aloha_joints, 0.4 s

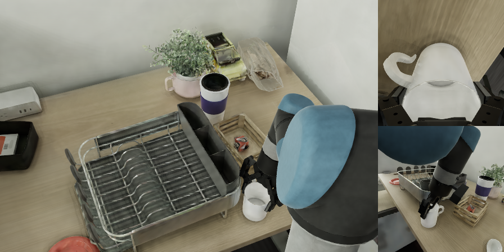R joints -211 -78 126 -123 -79 37, 427 -48 61, -10 29 -95, -94 -34 0, 68. Camera -48 353 972, 63 -28 -73, -40 -92 0
[-3.689, -1.365, 2.193, -2.151, -1.378, 0.652, 0.80]

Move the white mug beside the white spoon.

[-3.705, -1.393, 2.159, -2.086, -1.382, 0.635, 0.33]
